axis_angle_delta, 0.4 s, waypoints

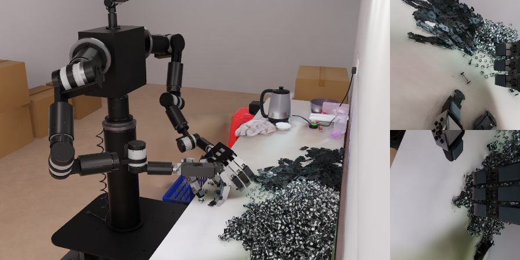R 500 -327 116, 5 -13 -99, -96 28 -8, 48, tips -109 -62 133, -112 -116 134, -89 -137 135, -65 -155 128. L 506 -31 32, 35 33 -88, 94 -16 31, 99, tips -106 50 141, -147 159 133, -122 180 133, -97 199 125. Camera 932 -1682 907, -32 88 -34, 94 34 0

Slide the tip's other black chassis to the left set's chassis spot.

right position: -0.1 0.2 -0.1; rotation: -0.01 -0.75 -0.67 0.1; gripper: 4.8; thumb: 0.0 0.0 0.0; index: 0.0 0.0 0.0; middle: 0.0 0.0 0.0; ring: 0.0 -0.1 0.0
left position: 0.0 0.2 1.1; rotation: -0.19 0.97 0.14 1.2; gripper: 9.8; thumb: -0.3 -0.1 0.0; index: 0.0 0.0 0.0; middle: 0.0 0.0 0.0; ring: 0.0 0.0 0.0
